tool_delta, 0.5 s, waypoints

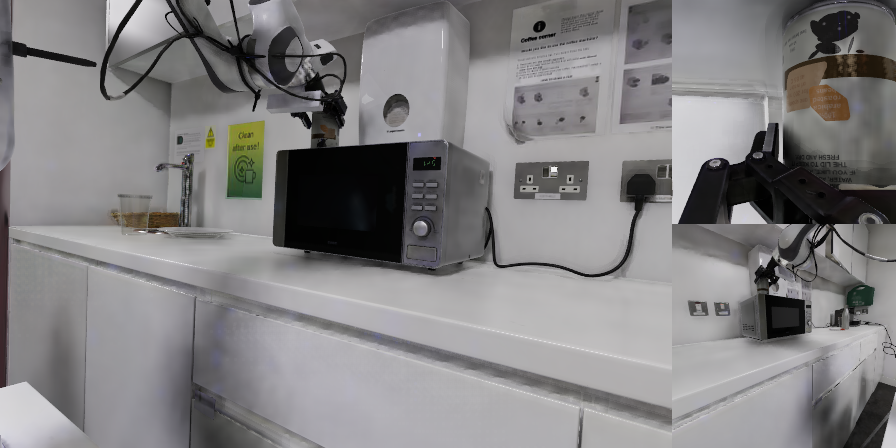R -37 -212 989, 34 52 79, -91 -2 40, 88. Camera 115, 0 4 100, 100 -5 0

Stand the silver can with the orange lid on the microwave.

R506499409501498498499
